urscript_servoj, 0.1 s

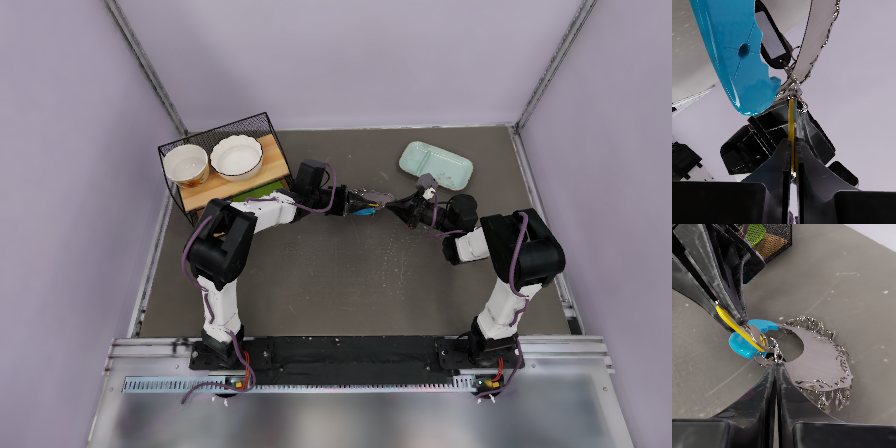R joints 11 104 30 73 -49 0, 364 -105 117, 51 86 -1, 86 -51 -3, 2. L joints -29 112 68 4 39 -113, 362 -44 126, 20 -84 -50, 83 -12 54, 4. Camera -165 16 960, 49 3 -87, 0 -100 -3
servoj([0.1836, 1.8078, 0.5211, 1.2753, -0.8516, 0.0016]) # right
rq_move(250) # right
servoj([-0.5050, 1.9471, 1.1819, 0.0630, 0.6882, -1.9637]) # left
rq_move(244) # left

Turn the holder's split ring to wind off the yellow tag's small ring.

servoj([0.1851, 1.8163, 0.5219, 1.3007, -0.8451, -0.0027]) # right
rq_move(255) # right
servoj([-0.5017, 1.9502, 1.1647, 0.0264, 0.6825, -1.9502]) # left
rq_move(255) # left
